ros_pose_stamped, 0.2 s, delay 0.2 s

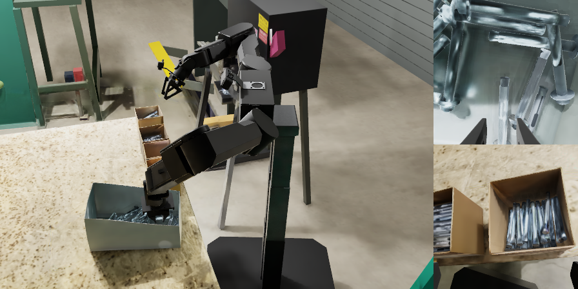R 475 -296 190, 59 37 -72, 24 -93 -29, 99. L 428 339 65, 2 -16 -99, -97 -23 1, 22. Base. Camera 197 1556 1203, 3 -83 -56, -100 -3 0
right_pose: {position: {x: 0.4750, y: -0.2962, z: 0.1900}, orientation: {x: -0.924, y: -0.064, z: -0.331, w: 0.179}}
right_gripper: {position: 0.0988}
left_pose: {position: {x: 0.4281, y: 0.3391, z: 0.0654}, orientation: {x: 0.781, y: -0.620, z: 0.058, w: 0.055}}
left_gripper: {position: 0.0215}
base: {forward: 0.0000, left: 0.0000, turn_left: 0.000}

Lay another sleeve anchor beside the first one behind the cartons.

right_pose: {position: {x: 0.4752, y: -0.2964, z: 0.1900}, orientation: {x: -0.924, y: -0.064, z: -0.332, w: 0.179}}
right_gripper: {position: 0.0994}
left_pose: {position: {x: 0.4313, y: 0.3376, z: 0.0646}, orientation: {x: 0.780, y: -0.621, z: 0.067, w: 0.051}}
left_gripper: {position: 0.0228}
